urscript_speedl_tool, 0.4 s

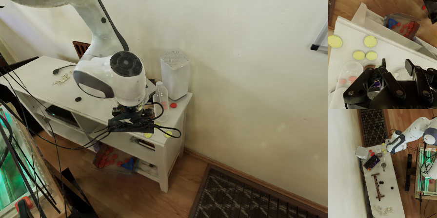R -142 498 446, -15 93 34, -99 -14 -5, 49. Camera 570, -3 70 72, 100 4 0

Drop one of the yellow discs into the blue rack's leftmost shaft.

speedl(in_tool([0.032, -0.040, -0.014, 0.07, -0.32, -0.13]), a=5)
rq_move(113)
